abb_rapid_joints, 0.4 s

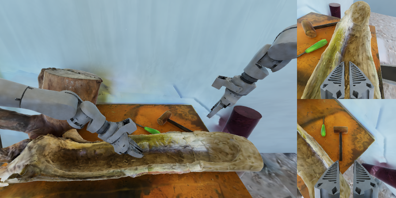R joints 83 -69 -156 -110 69 -53 31, 380 -343 206, 31 17 -94, 74 -66 12, 60. L joints -52 66 151 -134 -71 24 -12, 223 58 67, 9 -57 -82, -96 -27 8, 18. Base. Camera -117 24 581, 87 -1 -50, -1 -100 1
T_ROB_R: MoveAbsJ [83.4,-68.7,-156.2,-110.4,69.5,-53.1,31.2], vmax, fine, tool0;
T_ROB_R: g_MoveTo 59.5;
T_ROB_L: MoveAbsJ [-52.4,66.0,150.9,-133.7,-71.4,24.0,-11.9], vmax, fine, tool0;
T_ROB_L: g_MoveTo 17.5;
Set_base [0.0,0.0,0.0];

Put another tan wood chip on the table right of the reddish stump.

T_ROB_R: g_MoveTo 60.4;
T_ROB_L: MoveAbsJ [-49.3,62.8,149.0,-131.7,-72.6,22.4,-11.8], vmax, fine, tool0;
T_ROB_L: g_MoveTo 18.0;
